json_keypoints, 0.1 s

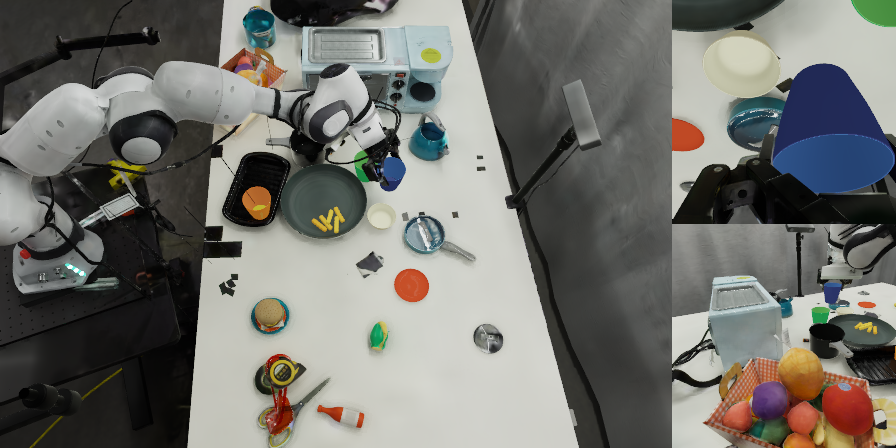R 851 -114 145, 35 -38 -86, 76 65 2, 78. Camera 447 -711 1207, 17 42 -89, 93 -36 1
{"arm": {"points": [809.4, -67.5, 247.5, 813.8, -145.5, 144.0, 888.2, -81.6, 145.5]}}

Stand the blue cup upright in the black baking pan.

{"arm": {"points": [768.7, -49.3, 282.1, 785.2, -113.8, 178.2, 829.2, -76.2, 177.9]}}
